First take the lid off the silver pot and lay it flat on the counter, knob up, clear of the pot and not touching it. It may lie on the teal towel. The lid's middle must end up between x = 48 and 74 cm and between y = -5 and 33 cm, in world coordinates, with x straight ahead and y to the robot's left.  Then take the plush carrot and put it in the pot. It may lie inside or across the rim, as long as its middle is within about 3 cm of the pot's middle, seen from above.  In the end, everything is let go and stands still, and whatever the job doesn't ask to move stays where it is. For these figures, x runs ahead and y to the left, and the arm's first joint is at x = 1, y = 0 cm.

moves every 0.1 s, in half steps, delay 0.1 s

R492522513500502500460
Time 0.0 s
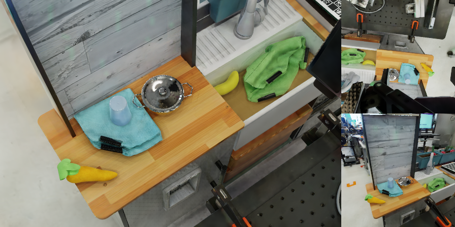C563 R539589304496600502428498431085e625532217

R482544528500504500460
R464584553500508500460
R453616574500514500464
R445640587500520498473
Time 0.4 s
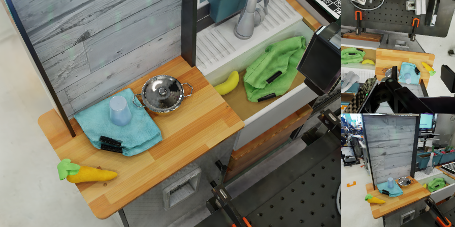C563 R537595307495600502427498432058e623529219

R440652594498524498483
R437654596498528498493
R435654598498530498500
R433652599498532498500
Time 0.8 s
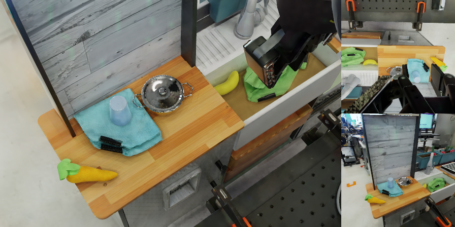C563 R529617320496600502420498440036e610522232

R431652599498534498500
R429650601498534498500
R426648606500534498500
R423650608500532498500
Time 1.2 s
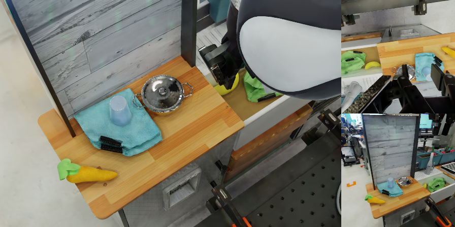C563 R521640332496600502411498454036e593518252

R423652610500532498500
R421654610498528498500
R421656612498526500500
R423658614500524500500
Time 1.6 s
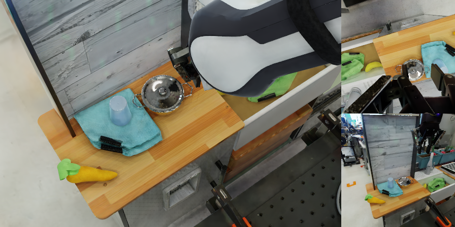C563 R512661345498600502405499467036e577524276

R426660616500520500500
R429662613502514498500
R427664609502510498500
R433656597504506499500
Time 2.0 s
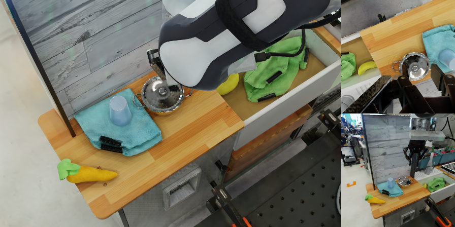C563 R503684359498600501403498476036e564539296

R439646588
R453618572
R463590557
R475552543
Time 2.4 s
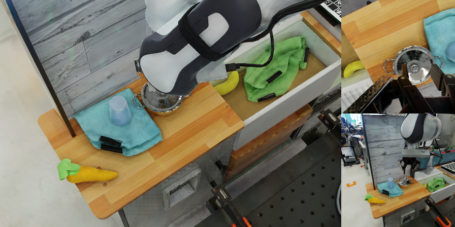C563 R497705368498600500403498477036e555556308

R483522534
R488504527
R491494521
R496494516
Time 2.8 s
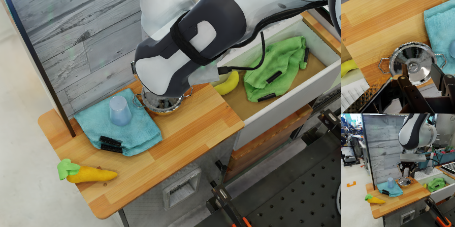C563 R495710370498600501403498478036e553563311

R498496514
R499498510
R499500506
hold
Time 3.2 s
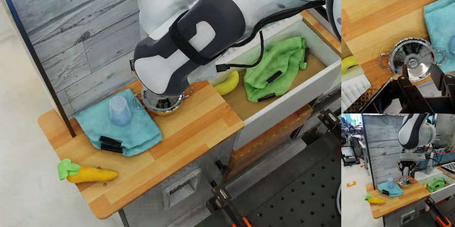C563 R494709372498600503403499478036e552563310

hold
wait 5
R497522508
R493546517502500502500
R493568521504500503500
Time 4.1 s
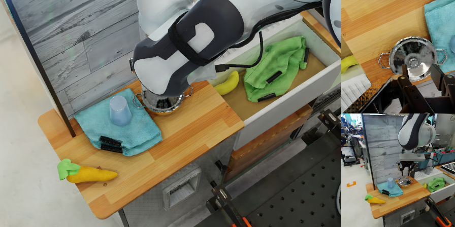C563 R494710373499600503402499478036e552564311

R493582521505500505500
R494574515505498505500
R492560511
R493540509
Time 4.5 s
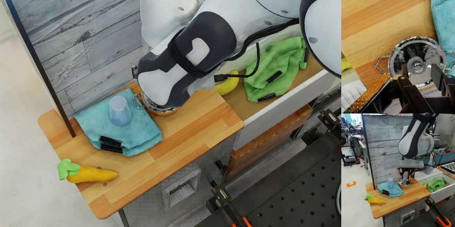C563 R494721374497600505402498478036e550572313

R493524509
R493510507
R495502507
R497498506
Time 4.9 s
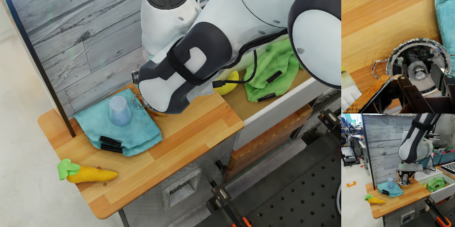C563 R493725375497600505402498478036e549576314

R497498504
R500500502500500500464
R500500502500500500464
R500500500500500500467
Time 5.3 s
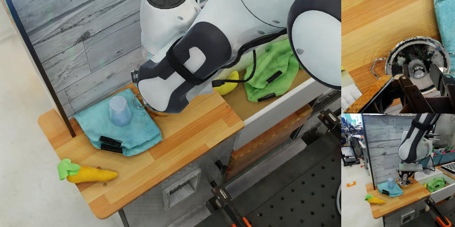C563 R493725375496600505402498478028e549576314

R500500500500500500477
R500502498500500500483
R500502498500500500483
R500502498500500500483
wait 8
R505480497
R507460495
R542448478
R575438460
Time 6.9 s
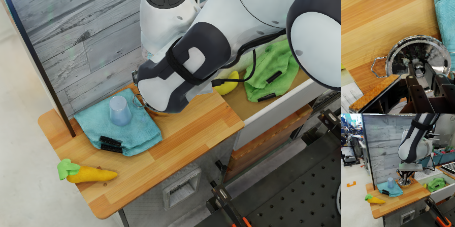C563 R493725376496600506403498478017e549575314

R609442443
R631448432
R636472427
R632492426
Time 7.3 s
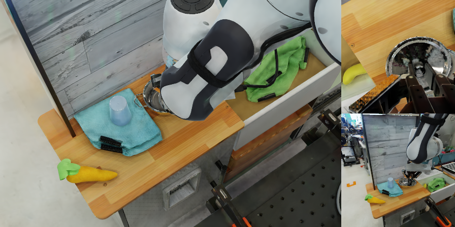C563 R506722371497600507402498480017e552568313

R598518440
R563540455
R530538474500494502490
R508538487500494502490
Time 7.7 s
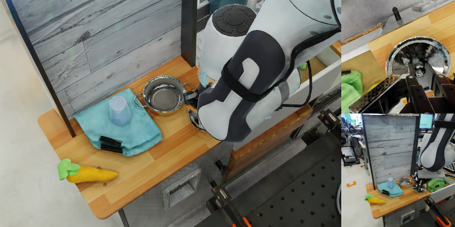C563 R521727363497600506402498481017e555566314

R501528496500494502490
R495518503500494502490
R493506509500494502490
R492498511
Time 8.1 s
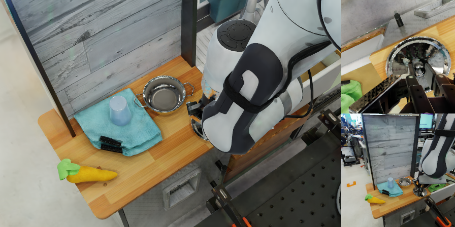C563 R522732361497600505402498480017e555570316

R495498509
R495498507
R495498507500494500518
R495498505500494500518
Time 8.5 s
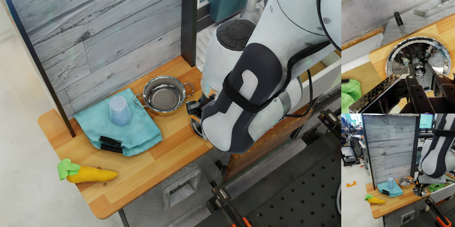C563 R522732361497600506402498480017e555570316

R497498506500496500518
R498500502500498500511
hold
hold
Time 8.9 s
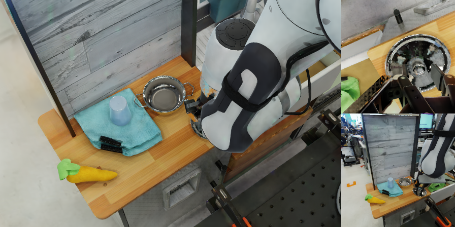C563 R521732362496600506402498478036e554570316

hold
hold
hold
hold
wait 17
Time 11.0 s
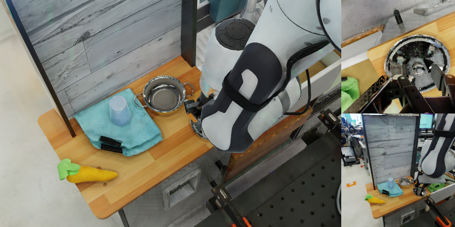C563 R521732362496600506402498478036e555570316

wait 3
R500478500500500500520
R500460500500500500520
R495428495500498500518
R492404487498498500508
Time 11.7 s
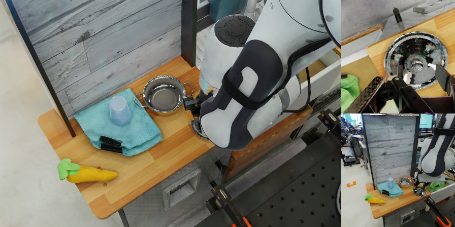C563 R520730363496600506402498478053e555568315

R470400469498488500500
R452404455498478500500
R430432439498462498500
R417458431499448496500
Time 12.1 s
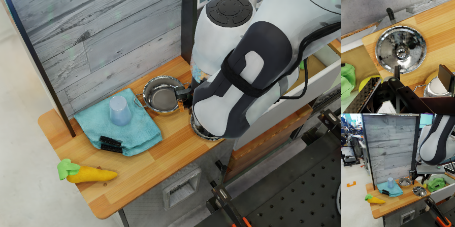C563 R514717360496600505404497473057e557559311

R409484430499434496500
R405498433499424496500
R404504441499414496500
R400506451501410494500
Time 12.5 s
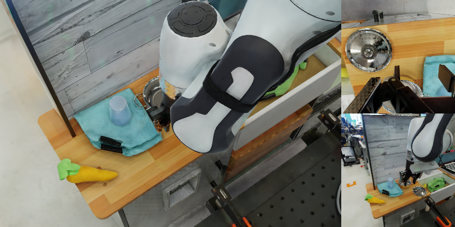C563 R500712349496600503417498444057e554555306

R396510454501408496500
R390516453501408496500
R386522451499412496500
R384524451498416498500
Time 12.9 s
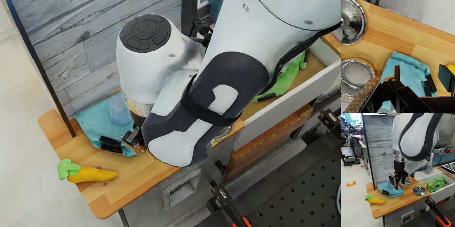C563 R486710340499600501449500414057e550556304

R384526453498426498500
R384526453498434498500
R393528458498450500500
R401528461498462500500
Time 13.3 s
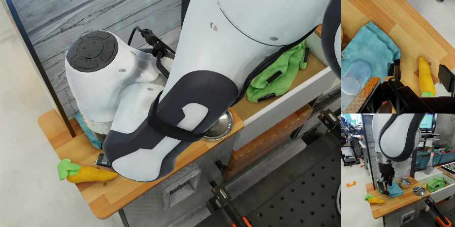C563 R471710331500600500482500402057e545560303

R420528470498476502500
R434526478500484502500
R455526489500490502500
R472524496500492502500
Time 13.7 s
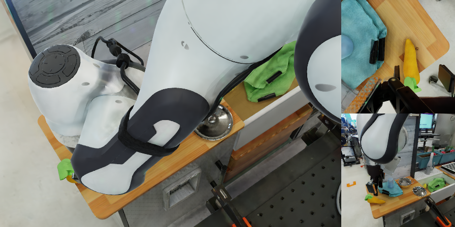C563 R460710326501600500492500400057e541564301

R482524499498494502500
R486522500498494500500
R486522500498494500500
R486520500500494502500
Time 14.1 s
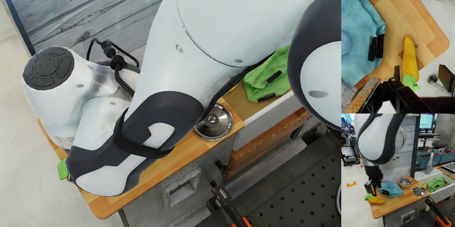C563 R459711326501600500493500400057e540566301

R486518496500494502500
R490514497
R492508499
R496502501
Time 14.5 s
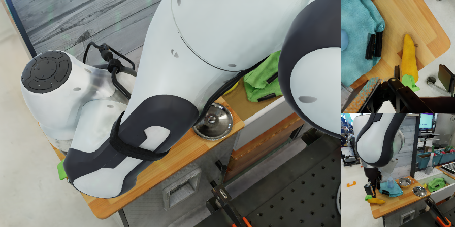C563 R458713325501600500496500400057e539568301

R497498504
R499496504
hold
hold
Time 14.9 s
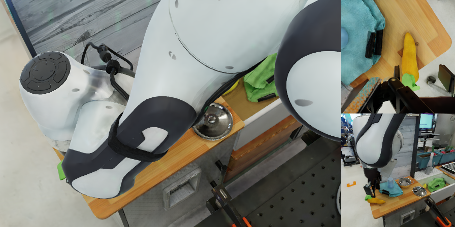C563 R457714326501600500496500400057e539569301

hold
R503498496
R503498496
R505498497
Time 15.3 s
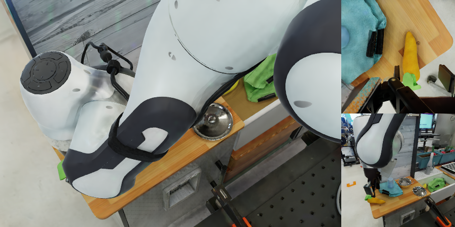C563 R457714326500600500496500400057e539569301

R505498497
R505498497
R505498497
R505498497
R504498499
R504496499
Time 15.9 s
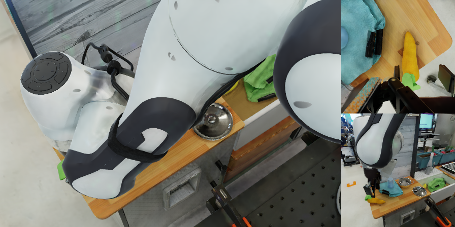C563 R457714326500600500496500400057e538569301

R502496500
R502496500
hold
hold
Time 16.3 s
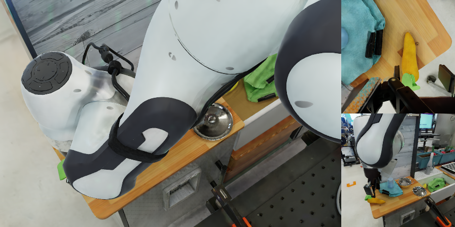C563 R457713326500600500496500400057e539568301

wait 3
R489524504502500502500
R479546507504498503500
R474580510505498505500
R470608510507496505500
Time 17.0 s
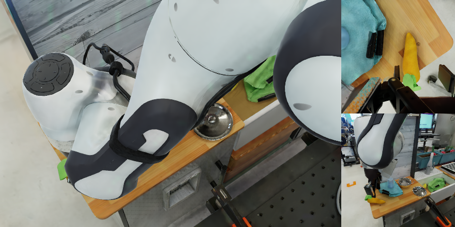C563 R457715326500600501496501400057e538569300

R470610512507498505500
R472602512506498503500
R474578514
R474558514
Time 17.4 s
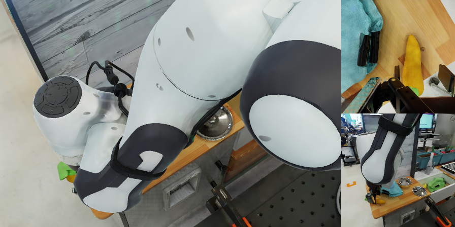C563 R457727326498600502497502400057e534578300

R476538515
R478526513
R482520512
R484518510
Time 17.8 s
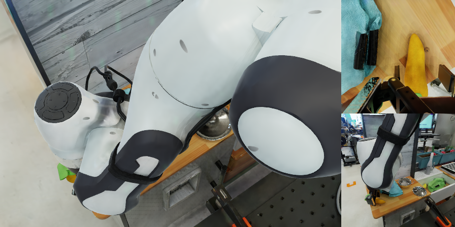C563 R455731326498600503497503400057e533582300

R487518508502500500460
R491514505502502500460
R495508503500504500460
R498502500500504500460
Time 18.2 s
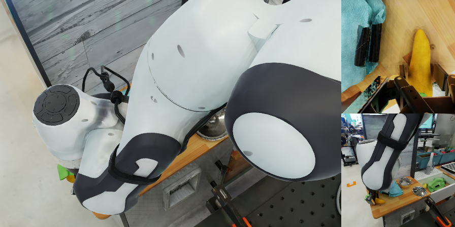C563 R454733328497600504499504400039e532585300

R500496498500502500466
R503492496500502500476
R505492497500502500478
R505492497500502500478
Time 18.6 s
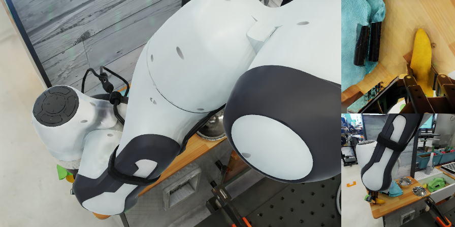C563 R453733328497600504498504400022e532586300

R504492499500502500478
R504492499
R504492499
R504492499
R504492499
R504492499
R504492499
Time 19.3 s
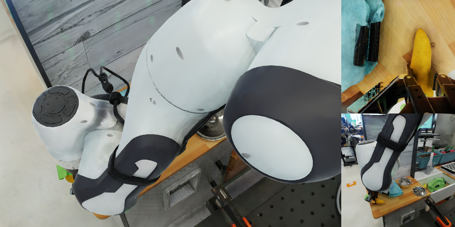C563 R453733328497600504497504400022e532585300

R504492499
R505492497
R507494497
R507496495
R507498497
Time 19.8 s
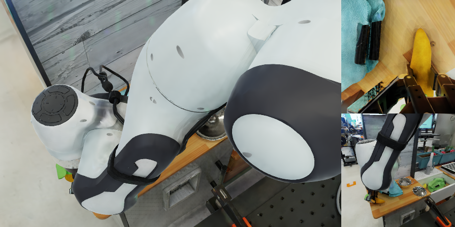C563 R453732328497600504497504400022e532585300

R504500499
hold
hold
hold
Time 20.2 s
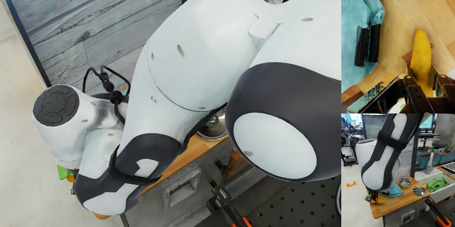C563 R454732327497600504497504400022e532584300

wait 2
R500474498
R503446494
R505406491
R510374485
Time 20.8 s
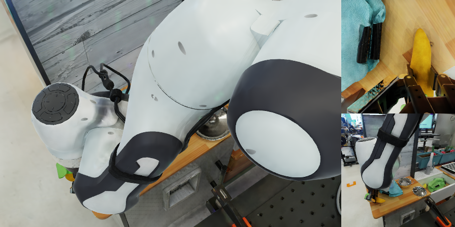C563 R453729328497600505497505400022e533581300

R529364498500500500490
R551364514500500500490
R580404546502500498490
R599442571502500500490
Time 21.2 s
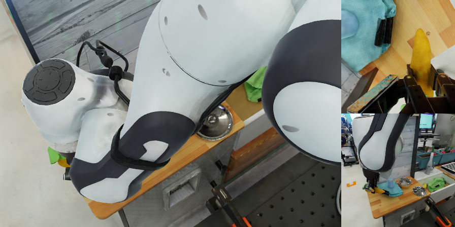C563 R454711330494599508497508400022e537567298

R606476590504498503490
R602496602505496505490
R596504605505494505490
R590502604505492505490
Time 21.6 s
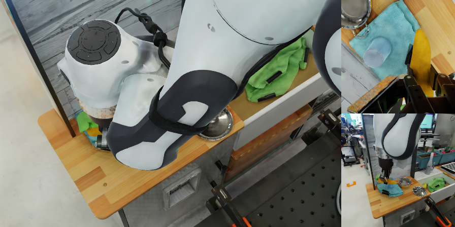C563 R470706345494599511493511401022e545559302

R584498603505490505490
R582496605506490503490
R579502607504490503490
R577508606502490500490
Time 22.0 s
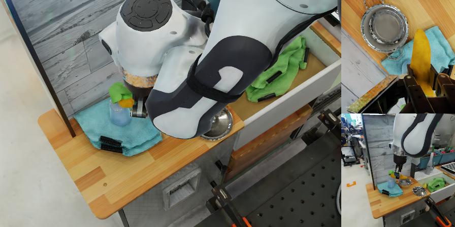C563 R484706361492599514493514401022e553559308

R558546585500490502490
R537582566500490502490
R504600539499492504490
R485608522500492502490
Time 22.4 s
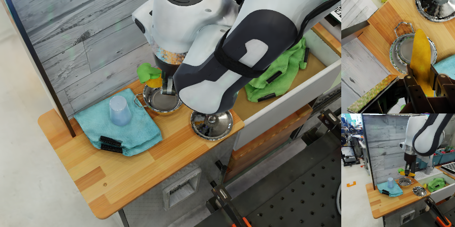C563 R497710373492599515493514401022e558562314

R475590517500490502490
R473568518502490502490
R474544523502492502490
R480526523504492501490
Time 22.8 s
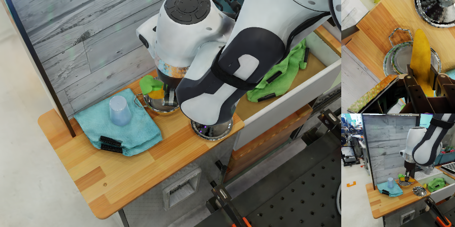C563 R497721373492599513493513401022e556570317

R483518522504492501490
R485514520502492500490
R486514516502492500490
R486516516502492500490
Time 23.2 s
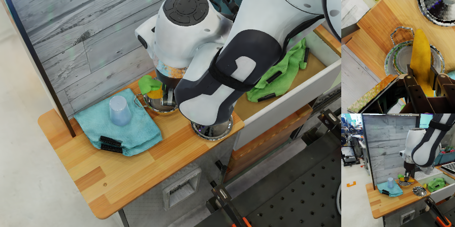C563 R496722374491599514494513401022e556572318

R488516512502494500490
R491514509
R493508503
R496502501
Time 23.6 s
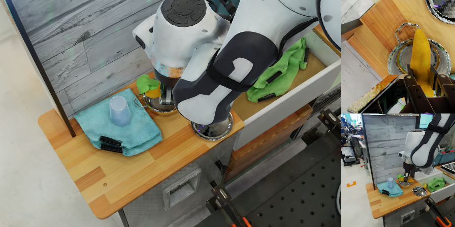C563 R495724375491599515496514401022e555574318

hold
R500494498
R503494496
R503496496
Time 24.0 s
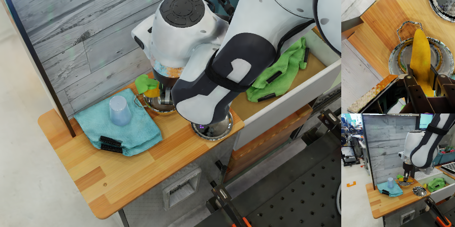C563 R494724376491598515497515401022e555575318

R503496496
R503496496
R503496496
R503496496
R503496496
R503496496
R505496497
R505496497
R505496497
R505496497
R505498497
R505498497
R502500498
hold
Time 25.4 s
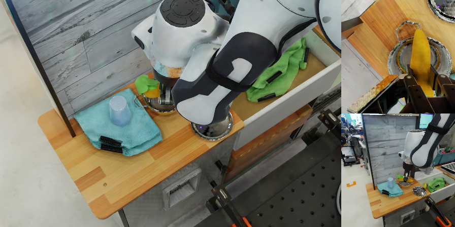C563 R494724375491598515497514401022e555574318

hold
R500500500500500500525
R500500500500500500525
R500500500500500500525
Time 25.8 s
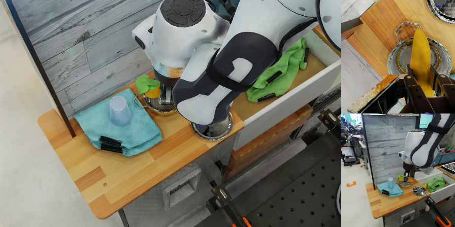C563 R494724375491598515497514401026e555574318

R500500500500500500516
R500500500500500500507
hold
hold
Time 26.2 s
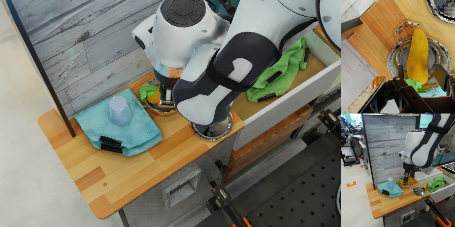C563 R494724375491598515497514401047e555574318

hold
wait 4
R501476496
R503452492
R511412477
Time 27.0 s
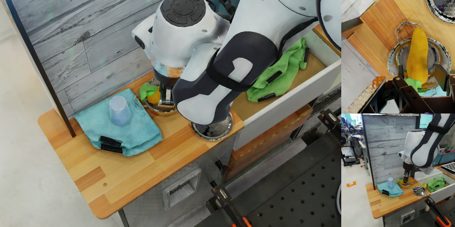C563 R494723375490598515497514401047e556573318

R518380462
R527374441
R531378424
R533406424
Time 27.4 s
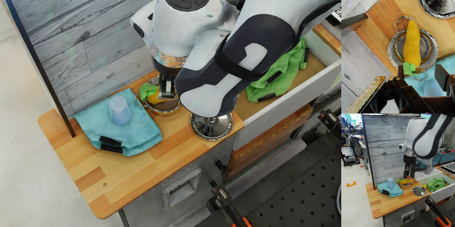C563 R494709372489598515498515401047e559561314

R530430432
R523460455
R514480476
R505492491
